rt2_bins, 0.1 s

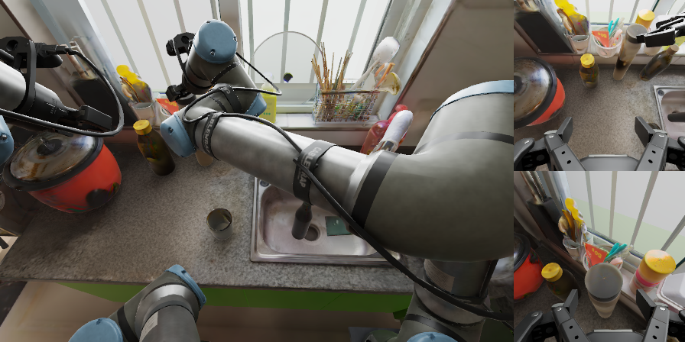R 631 236 344, 54 47 -70, 63 -78 -3, 84. L 381 375 414, 49 -1 -87, 1 -100 2, 88. Camera 21 -3 747, 61 4 -79, 4 -100 -2

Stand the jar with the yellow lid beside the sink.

0 127 107 138 127 129 123 12 128 128 128 128 128 128 0
